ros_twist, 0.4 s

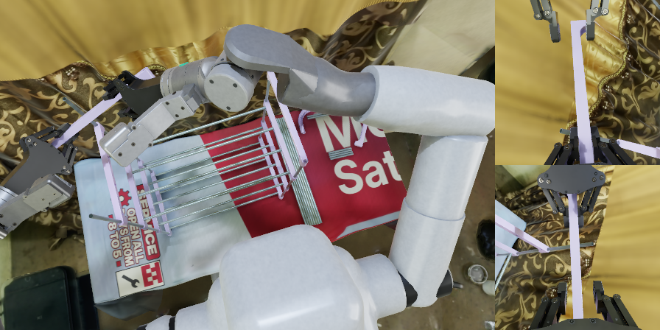R 405 196 705, 30 76 -57, 58 33 75, 30. L 398 303 657, 75 -57 -33, -58 -33 -74, 13. Camera 121 44 1231, 23 -6 -97, -25 -97 0

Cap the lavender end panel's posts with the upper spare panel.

right_twist: {linear: {x: -0.016, y: -0.025, z: 0.210}, angular: {x: 0.45, y: 0.21, z: 0.37}}
right_gripper: {position: 0.031}
left_twist: {linear: {x: -0.061, y: -0.040, z: 0.067}, angular: {x: -0.20, y: -0.08, z: -0.45}}
left_gripper: {position: 0.000}
